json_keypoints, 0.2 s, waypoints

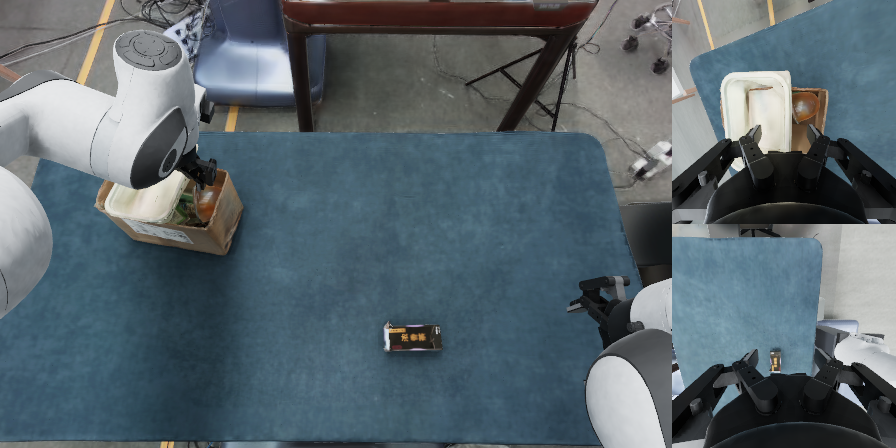R 313 -358 321, 1 -1 -100, -100 -3 -1, 85. L 614 266 210, 3 25 -97, -18 -95 -25, 71. Camera 248 -31 867, 39 0 -92, 2 -100 0
{"right": {"points": [311.1, -357.2, 440.6, 364.9, -356.7, 321.2, 260.1, -360.0, 320.0]}, "left": {"points": [609.8, 236.1, 325.8, 605.6, 223.0, 198.2, 621.6, 309.3, 221.1]}}

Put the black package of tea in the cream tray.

{"right": {"points": [311.4, -356.3, 440.4, 365.2, -355.8, 321.0, 260.3, -359.1, 319.8]}, "left": {"points": [599.1, 208.4, 346.3, 592.5, 193.0, 219.0, 615.6, 279.0, 240.3]}}
